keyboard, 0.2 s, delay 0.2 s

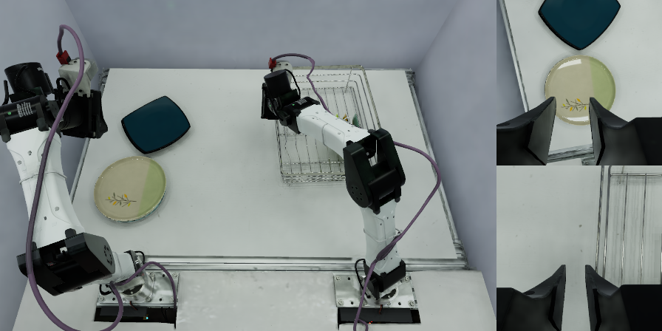R 61 841 672, -17 62 76, 98 14 11, 20. L -355 654 476, 14 72 68, 98 0 -19, 36. Camera 962, 0 87 49, 100 0 0

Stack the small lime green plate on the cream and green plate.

L> x1
